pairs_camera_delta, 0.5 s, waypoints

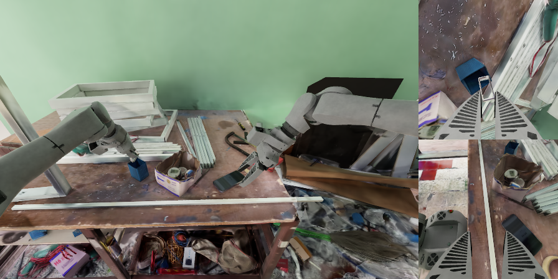R 130 144 665, -51 71 49, 7 -54 84, 71. L -360 65 814, -1 39 92, -51 -79 34, 28. Base. Camera 655, 1 -84 -54

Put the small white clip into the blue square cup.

R: position x=+0 y=+0 z=+0 rotation rx=-0.4 ry=-0.1 rz=-0.3 grip=+1 | L: position x=-3 y=-1 z=+0 grip=-28 | base forward=+0 left=+0 turn_left=+0.0
